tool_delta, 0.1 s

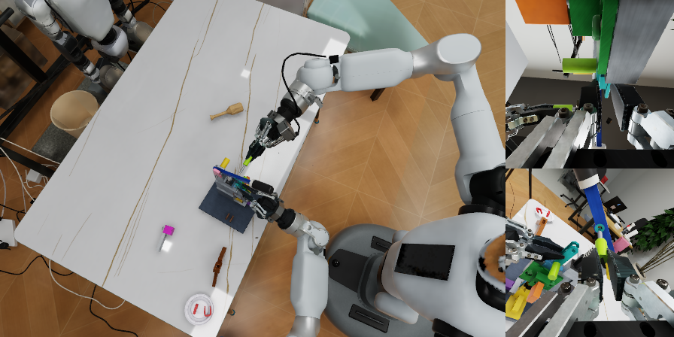R -9 837 306, -63 19 -75, -62 -71 34, 12. L -33 919 243, -76 -48 44, -49 -1 -87, 17. Camera 1100, 0 95 31, 100 0 0

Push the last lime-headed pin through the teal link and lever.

R500500500500500500488 L490500506500501499483
